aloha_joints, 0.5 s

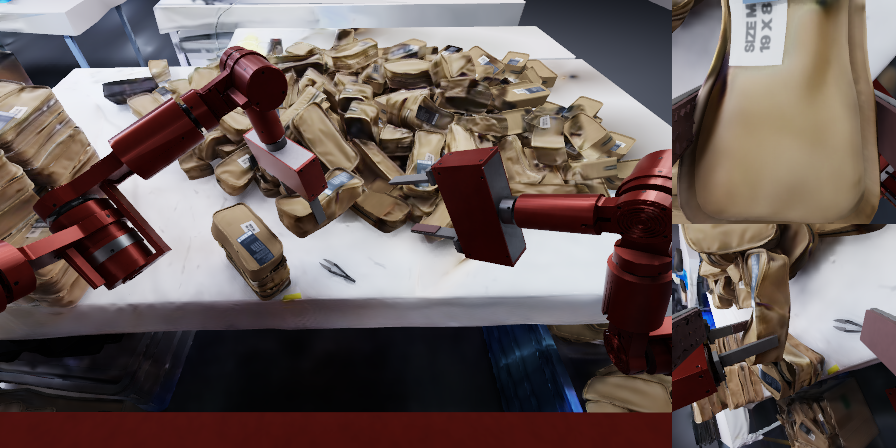R joints 144 -77 -107 -112 48 99 89, 497 -126 256, 60 56 -57, -35 -46 -82, 93. L joints -155 -107 141 -55 -45 95 -8, 573 61 173, 8 -23 -97, -74 -67 10, 80. Torso joints 588. Base. Head 0 49. Camera 110 2 653, 66 0 -76, 0 -100 0
[-2.702, -1.866, 2.459, -0.960, -0.786, 1.655, -0.143, 0.85, 2.522, -1.351, -1.866, -1.963, 0.829, 1.735, 1.553, 0.99, 0.588, 0.000, 0.000, 0.000, 0.000, 0.850]

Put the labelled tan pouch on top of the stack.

[-2.775, -1.885, 2.432, -0.921, -0.814, 1.690, -0.143, 0.43, 2.522, -1.351, -1.866, -1.963, 0.829, 1.735, 1.553, 1.00, 0.588, 0.000, 0.000, 0.000, 0.000, 0.850]
